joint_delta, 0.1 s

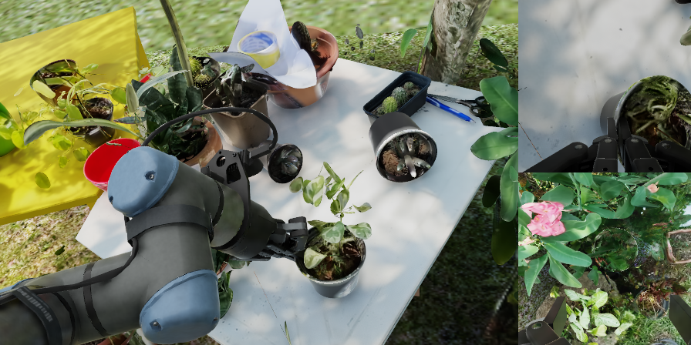R joints -73 -54 -112 -77 81 14, 374 -376 420, 46 -3 -89, -2 -100 3, 88. L joints -61 -72 -152 -34 66 8, 378 235 89, 36 -28 -89, 23 -90 37, 5. Camera 0 0 713, 59 39 -71, 32 -92 -24

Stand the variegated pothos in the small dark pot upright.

L504495499497495504495
